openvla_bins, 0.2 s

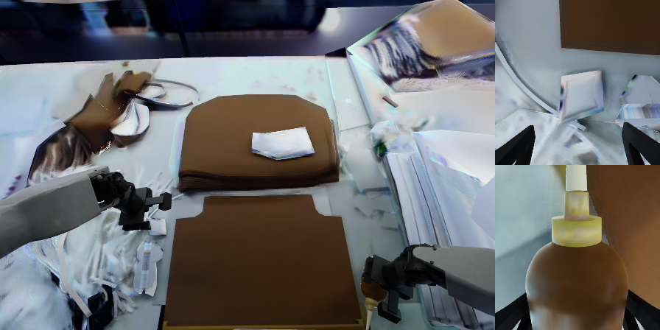R 364 333 693, -6 59 81, -90 -38 20, 66. L -301 156 742, 11 51 85, 10 85 -52, 70. Base. Head 0 58. Camera 812, -1 -53 -85

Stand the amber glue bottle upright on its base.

123 118 112 132 123 149 72 128 128 128 128 128 128 203 128 128 128 128 128
